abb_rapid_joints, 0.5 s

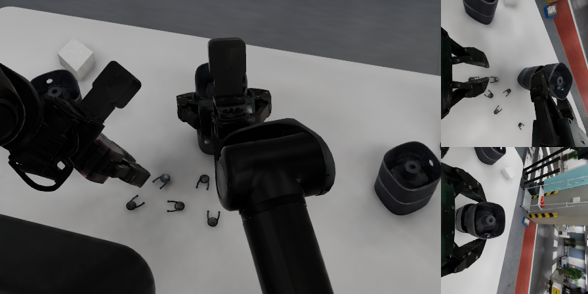R joints -33 -1 28 -82 -24 49 -17, 651 12 109, 78 25 -57, 30 -95 0, 82. L joints -47 39 -53 -96 75 63 25, 515 120 50, 43 -26 -87, -52 -85 0, 26. Camera -13 -144 951, 55 13 -83, 23 -97 0
T_ROB_R: MoveAbsJ [-32.6,-0.6,27.8,-82.0,-23.5,49.1,-16.7], vmax, fine, tool0;
T_ROB_R: g_MoveTo 81.8;
T_ROB_L: MoveAbsJ [-46.5,38.8,-52.7,-95.8,75.0,63.0,24.9], vmax, fine, tool0;
T_ROB_L: g_MoveTo 26.1;

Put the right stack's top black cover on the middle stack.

T_ROB_R: MoveAbsJ [-33.2,-4.4,32.7,-81.1,-30.8,45.4,-20.8], vmax, fine, tool0;
T_ROB_R: g_MoveTo 41.5;
T_ROB_L: g_MoveTo 27.0;
